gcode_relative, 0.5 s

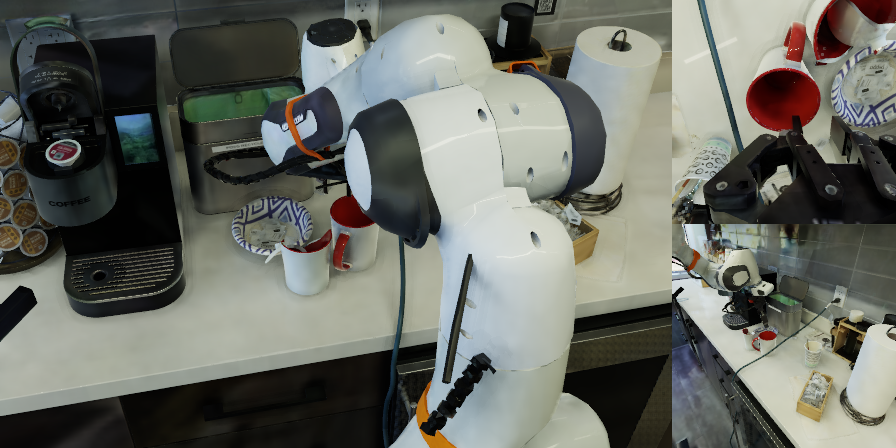R 619 53 164, 25 -7 -97, 33 95 2, 35. Camera -376 210 974, 74 -11 -66, -15 -99 0

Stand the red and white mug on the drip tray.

G91 G1 X7.1 Y4.7 Z1.3 A0.4 B1.6 C-1.0 S36.2
